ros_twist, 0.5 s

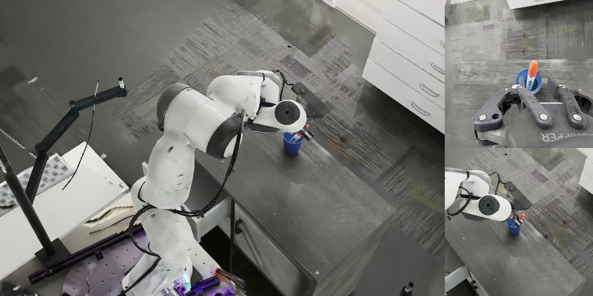R 612 57 523, 51 22 -83, 4 -97 -23, 46. Camera -337 -623 2017, 38 43 -82, 75 -66 0

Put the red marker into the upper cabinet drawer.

twist: {linear: {x: 0.000, y: -0.002, z: -0.003}, angular: {x: 0.00, y: 0.00, z: 0.00}}
gripper: {position: 0.046}
